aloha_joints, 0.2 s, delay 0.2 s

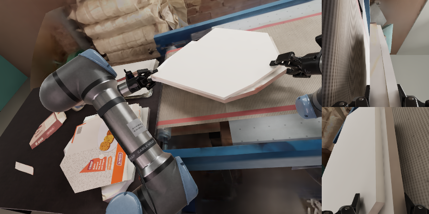R joints -72 -133 -113 31 125 48, 650 -81 273, 47 74 -47, 6 -56 -83, 63. L joints -42 -144 -74 -142 17 89, 678 469 268, 52 -86 0, 0 1 100, 39. Camera -7 5 899, 53 44 -73, 26 -90 -35
[-0.739, -2.518, -1.288, -2.477, 0.290, 1.562, 0.45, -1.264, -2.320, -1.973, 0.546, 2.177, 0.833, 0.71]

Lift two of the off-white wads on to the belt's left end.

[-0.763, -2.563, -1.260, -2.461, 0.281, 1.562, 0.62, -1.277, -2.371, -1.966, 0.585, 2.176, 0.835, 0.83]
